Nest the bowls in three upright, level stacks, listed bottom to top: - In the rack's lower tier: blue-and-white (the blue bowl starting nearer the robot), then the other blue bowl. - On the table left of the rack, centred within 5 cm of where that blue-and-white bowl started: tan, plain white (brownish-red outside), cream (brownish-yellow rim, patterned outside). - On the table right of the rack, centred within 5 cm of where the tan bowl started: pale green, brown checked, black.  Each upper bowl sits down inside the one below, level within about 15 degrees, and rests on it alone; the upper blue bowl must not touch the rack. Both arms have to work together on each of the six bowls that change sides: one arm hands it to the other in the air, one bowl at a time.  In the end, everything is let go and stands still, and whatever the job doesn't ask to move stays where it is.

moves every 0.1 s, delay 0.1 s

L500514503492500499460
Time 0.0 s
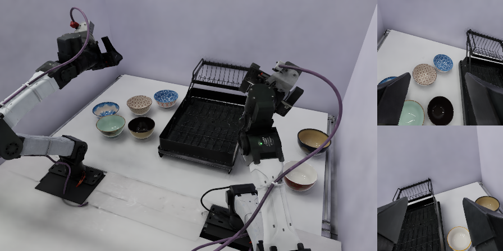C537 R558598436548475584586533461088 L427617513532507595591468472088

L499529506484499499460
L495547513474496498460
L490558519467493497481
L485558519464490494486
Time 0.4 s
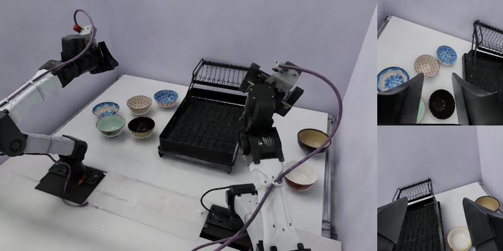C537 R558598436548475584586533461088 L426627515528522593592465480041

L482551516465488491495
L480542510467486489500
L479539506469485487500
L478537501470483486500
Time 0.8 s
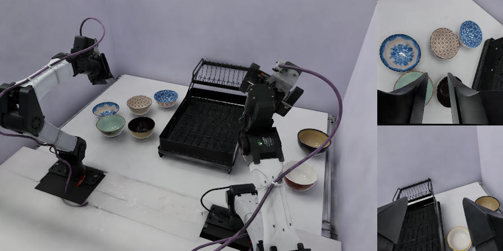C537 R558598436548475584586533461088 L419648522516557581591460510032

L478535499470482485500
L478533497470480484500
L479532496471479483500
L479530493472478482500
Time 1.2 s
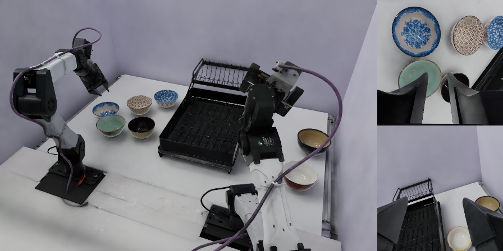C537 R558598436548475584586533461088 L411661522510579561581458541032

L480528491472477481500
L481526493474476481500
L482525494475476482500
L485523496481481486500
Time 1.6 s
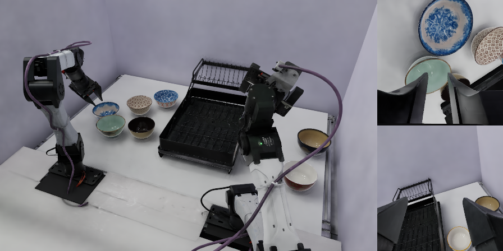C537 R558598436548475584586533461088 L403673520511592538561464570032

L488520498486486490500
L495509500492492494500
L499501501496496496500
L501496501499498497500
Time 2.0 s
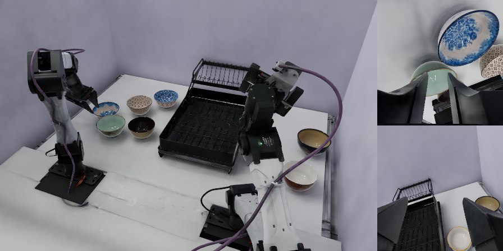C537 R558598436548475584586533461088 L399680520514596525548471583032

L501494501500498497500
L501494501500498498500
L500494501
L500494501
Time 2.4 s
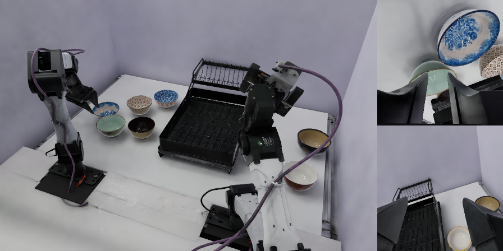C537 R558598436548475584586533461088 L399680520515596525547471583032

L500495501
L500497500
hold
hold
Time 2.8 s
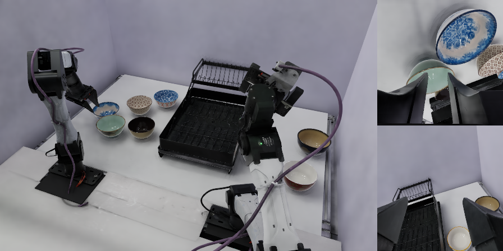C537 R558598436548475584586533461088 L399679520515596525546471584032

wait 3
L499506509502500500500
L497512517505500501500
L498523521505500501500
L499532521504500501500
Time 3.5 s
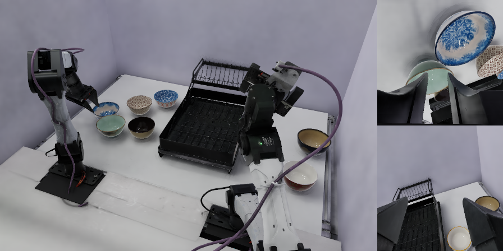C537 R558598436548475584586533461088 L399680522515595527546469583032

L502539514
L505540508499500500500
L506534502498501500500
L506528499497501500500
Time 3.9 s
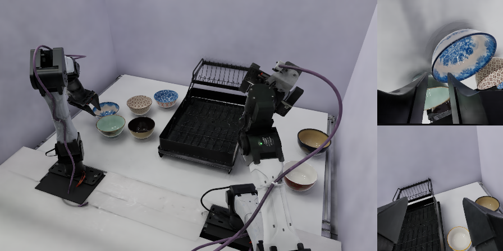C537 R558598436548475584586533461088 L399689526515595528545469584032

L506520496
L506515496
L505512496
L504511495
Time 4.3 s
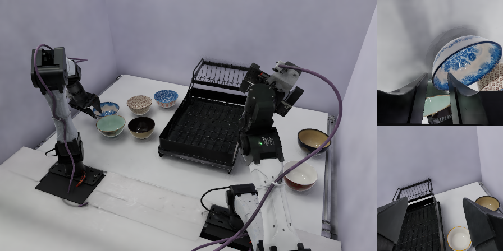C537 R558598436548475584586533461088 L399692526515595527544469584032

L504512495
L505512494
L504510495
L502506497
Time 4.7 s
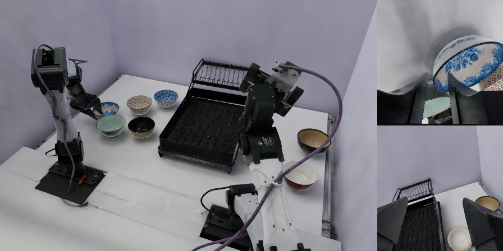C537 R558598436548475584586533461088 L400694526516595526545470584032

L499502500
hold
hold
hold
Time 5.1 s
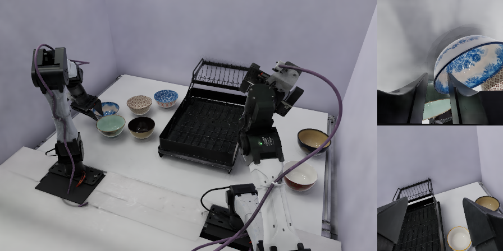C537 R558598436548475584586533461088 L400694525516595526546470584032

hold
R500500500500500500460 L500500499499500500469
R500500500500500500460 L500500499499500500469
R500500500500500500460 L500500499499500500481
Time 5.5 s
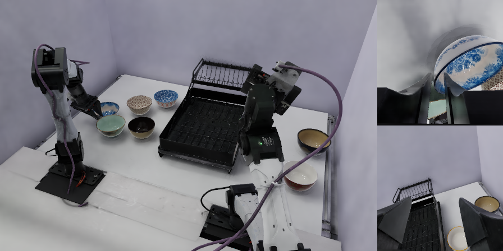C537 R558598436548475584586533461076 L400694525516595526546470584020

R500500500500500500481
R500500500500500500486
R500500500500500500495
hold
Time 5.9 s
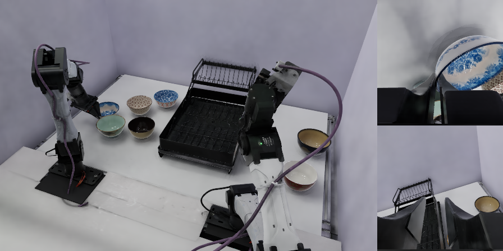C537 R558598436548475584586533461031 L400695525516595525545470584005

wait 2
R496508513497497509500 L503490496496500499496
R492516525494495518500 L506481493492499498496
R494525543489496529500 L514461499492502499496
R496528553487497536500 L522443506495505499496
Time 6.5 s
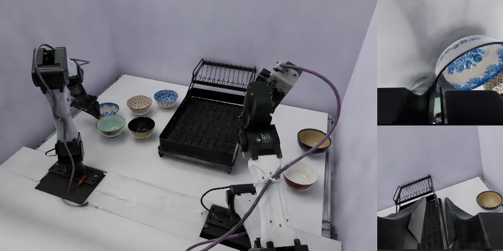C537 R558602440550482585583538459031 L401693523516597519546476586005

R503529554488502540500 L535434509501510499496
R508530550490505541500 L545436503504513499496
R512529542493509541500 L554448491502514499496
R514526536495512540500 L559452486503513499496
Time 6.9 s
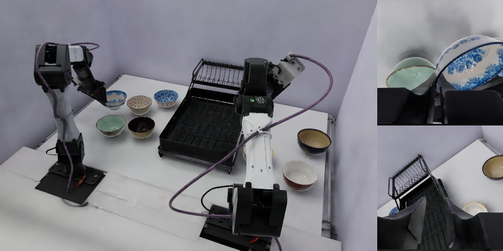C537 R562615458556518581563555444031 L411678527517597517556477580005

R518526531497515539500 L562454486504512498496
R521526528498518537500 L563455488507510498496
R523528524499521536500 L564458486508510497496
R525529522499522535500 L565461483507509497496
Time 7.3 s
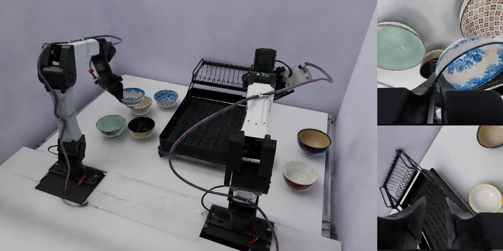C537 R571629470557549566528564429031 L431669521519598511569479569005

R526527517501525534500 L565464480507510496496
R528527515501526532500 L565466480506510496496
R528530512501528531500 L565472479506511495496
R529531509500529530500 L566477478504511496496
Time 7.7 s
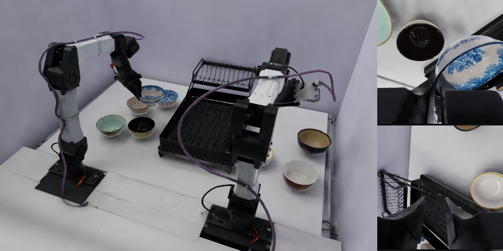C537 R580641475553569550492563422031 L450662514521597512578476558005

R530532506500530529500 L566483476504512496496
R530532504500531528500 L567484475503513495496
R530534501500532526500 L568486474504514494496
R529535499499533525500 L569488474504514493496
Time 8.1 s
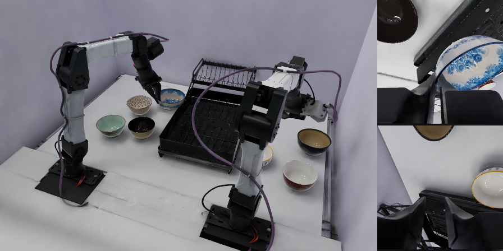C537 R592658476541587529448548429031 L472660503523597508588476541005

R529536496498532523500 L569495473505515492496
R530537495498532522500 L568501471505515491496
R525532494498524516500 L550508478504511492496
R520527494497517511500 L536511485503507493496
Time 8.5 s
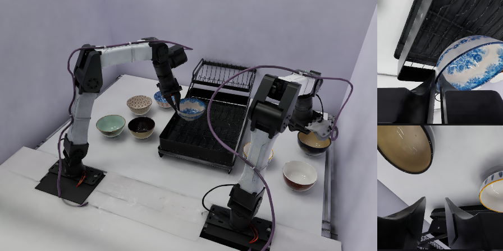C537 R603673474526596513419529449031 L491664491524597503594476524005

R510511497499509506500 L522502497503502493496
R504498502501505502500 L513497504503499493496
R501491504 L510494506503499494496
R501489504 L509494506502499494496
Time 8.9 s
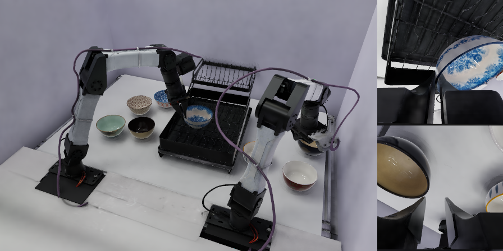C537 R607681472520598507412521458031 L496667487525597502595475518005

R501489503 L508493506502499494496
R501489503 L508493506502499494496
R500490502 L508493505502499495496
R499493501 L505493503501499496496
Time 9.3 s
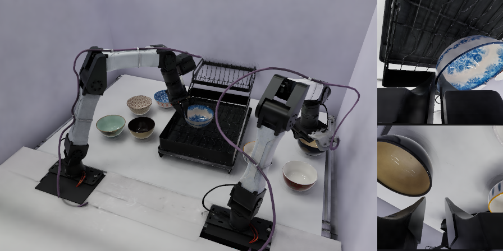C537 R607680473520598508412522459031 L497667487527596504594473518005

R498496500 L503494502501499497496
R498497500 L501494501
R499496500 L500495500
R499497501 L499495500
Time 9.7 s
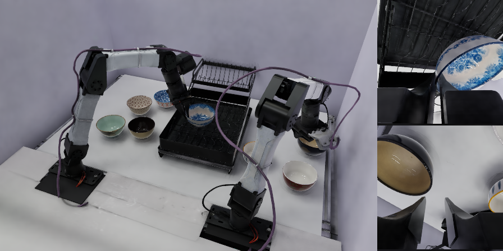C537 R607679473520598508411521460031 L498667488529596505594470519005

R499497501 L499495499
R500497501 L499495499
R500497501 L499495499
R500497501 L499495499
R500497501 L499496499
R500498501 L499497499
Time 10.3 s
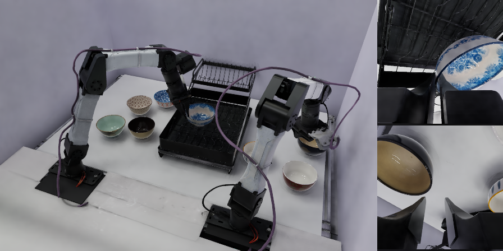C537 R607679472520598508411522460031 L498666488530595505593470519005

hold
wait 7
R507504503501499499500 L504506504
R513509506502499498500 L508511507500501499496
R517518508502499498500 L510519509
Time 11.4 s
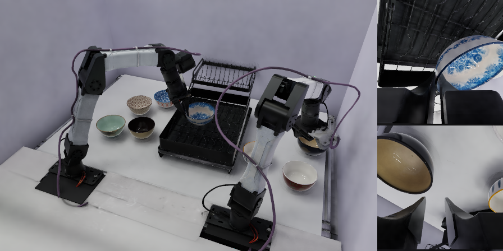C537 R607678473521597509411523459031 L498665488530595505593469519005

R520527508 L513528511
R518537505 L511535509500501501496
R514543501 L509540506
R508541496496500503500 L505538503499501503496
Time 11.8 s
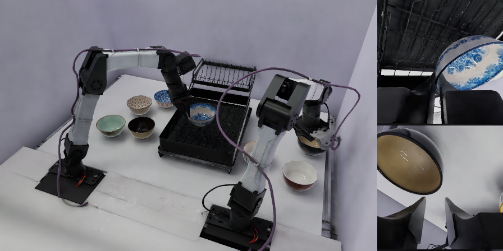C537 R611681477524596513413527459031 L499669490531595505593468520005

R502539491495500504500 L502532501499501503496
R500533491495500504500 L503523502
R500529490495500504500 L504518503
R500525490495500504500 L505515503
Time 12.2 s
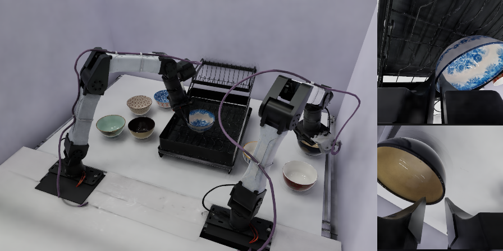C537 R613685477524596512412526460031 L499674489529596504593471520005

R500524490495500504500 L505515503
R499524490496500504500 L504515502
R499523491496500504500 L503515502
R498521492496500503500 L503514502
